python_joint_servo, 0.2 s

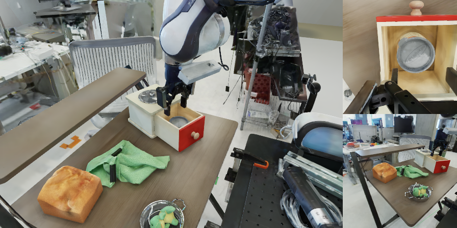R joints -9 26 -4 -119 4 148 3, 578 -139 113, 3 1 -100, 33 94 2, 70. Camera 290 433 528, 39 -73 -56, -88 -47 0
arm.servo_j([-0.165, 0.460, -0.076, -2.079, 0.068, 2.579, 0.054])
arm.gripper.move(0.070)

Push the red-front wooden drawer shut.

arm.servo_j([-0.151, 0.425, -0.089, -2.105, 0.047, 2.545, 0.072])
arm.gripper.move(0.071)
